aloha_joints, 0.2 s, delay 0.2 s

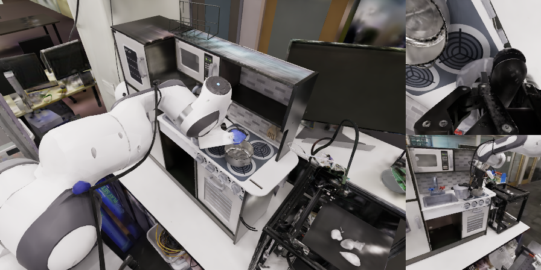R joints 16 4 -16 -107 23 126 -60, 649 66 619, 26 29 -92, -75 67 0, 31. Camera 109 -306 1237, 60 43 -68, 58 -81 0
[0.287, 0.077, -0.285, -1.870, 0.396, 2.196, -1.048, 0.35]

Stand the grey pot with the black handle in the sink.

[0.290, 0.264, -0.235, -1.668, 0.501, 2.205, -1.066, 0.00]
